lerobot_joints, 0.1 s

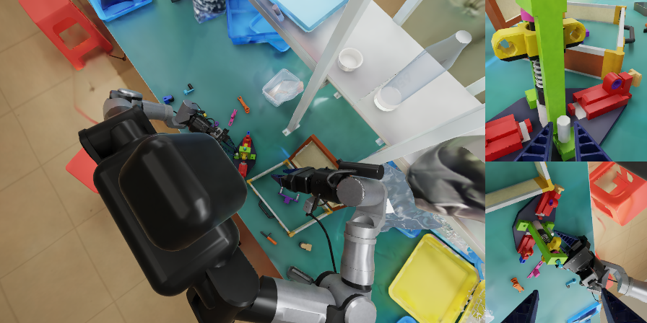R joints -59 -59 37 -102 -113 87 70, 295 -72 282, -32 52 -79, -87 16 46, 54. L joints -2 48 -39 -73 156 55 -130, 248 135 44, 33 -92 -20, -94 -34 0, 20. Camera 118 -109 1044, 13 19 -97, 81 -58 0
{"right_j1.pos": -59.1, "right_j2.pos": -59.0, "right_j3.pos": 36.8, "right_j4.pos": -102.0, "right_j5.pos": -112.6, "right_j6.pos": 86.6, "right_j7.pos": 70.5, "right_grip.pos": 52, "left_j1.pos": -2.2, "left_j2.pos": 48.4, "left_j3.pos": -39.2, "left_j4.pos": -73.2, "left_j5.pos": 156.4, "left_j6.pos": 54.8, "left_j7.pos": -130.2, "left_grip.pos": 19}

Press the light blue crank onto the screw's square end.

{"right_j1.pos": -59.1, "right_j2.pos": -59.0, "right_j3.pos": 36.8, "right_j4.pos": -102.0, "right_j5.pos": -112.6, "right_j6.pos": 86.6, "right_j7.pos": 70.5, "right_grip.pos": 52, "left_j1.pos": -0.1, "left_j2.pos": 51.8, "left_j3.pos": -38.1, "left_j4.pos": -77.2, "left_j5.pos": 157.3, "left_j6.pos": 54.5, "left_j7.pos": -131.0, "left_grip.pos": 22}
